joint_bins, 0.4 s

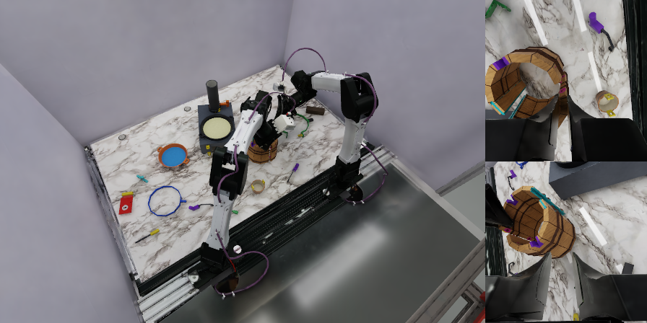R joints -9 107 76 -54 -66 -59, 358 -211 118, 17 90 -40, 85 -34 -40, 34. L joints -51 125 119 -67 26 51, 259 -90 125, -19 -47 -86, -96 29 5, 11. Camera -183 311 940, 45 -29 -85, -54 -84 0

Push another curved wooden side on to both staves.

128 128 128 128 128 128 103 128 127 127 129 128 128 1
